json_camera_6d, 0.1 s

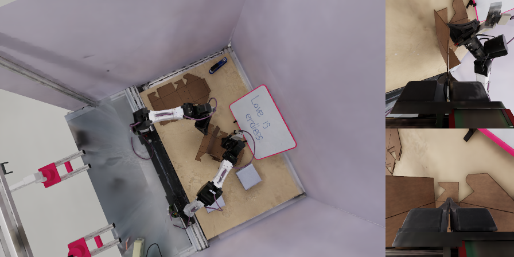R 211 69 1466, -7 -62 78, 86 36 36, 0. L 82 26 1317, 52 51 69, 70 21 -68, 2. Camera 1490, 0 -9 -100
{"right": {"position": [0.211, 0.069, 1.466], "rotation": [0.502, -0.697, -0.512, 0.862, 0.357, 0.360], "gripper": 0.000}, "left": {"position": [0.082, 0.026, 1.317], "rotation": [0.493, -0.834, 0.250, 0.699, 0.208, -0.684], "gripper": 0.002}}

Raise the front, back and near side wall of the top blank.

{"right": {"position": [0.212, 0.076, 1.473], "rotation": [0.508, -0.710, -0.487, 0.859, 0.377, 0.347], "gripper": 0.000}, "left": {"position": [0.099, 0.034, 1.321], "rotation": [0.488, -0.831, 0.266, 0.721, 0.212, -0.660], "gripper": 0.000}}
